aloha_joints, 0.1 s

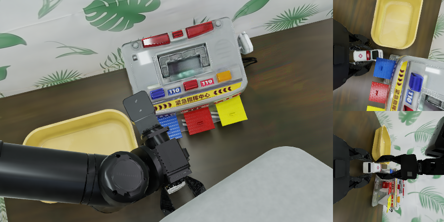R joints 13 -26 78 -93 -1 -20 -65, 185 27 53, 94 22 -26, 23 -97 0, 44. L joints -80 29 -123 -131 153 -31 68, 228 38 59, 3 0 -100, 16 -99 0, 46. Camera 165 51 1013, 18 -6 -98, -29 -96 0
[-1.405, 0.513, -2.147, -2.279, 2.672, -0.542, 1.184, 0.49, 0.223, -0.457, 1.358, -1.629, -0.016, -0.356, -1.127, 0.48]

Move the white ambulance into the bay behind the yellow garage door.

[-1.405, 0.514, -2.148, -2.278, 2.672, -0.542, 1.183, 0.61, 0.224, -0.458, 1.358, -1.630, -0.017, -0.356, -1.128, 0.33]
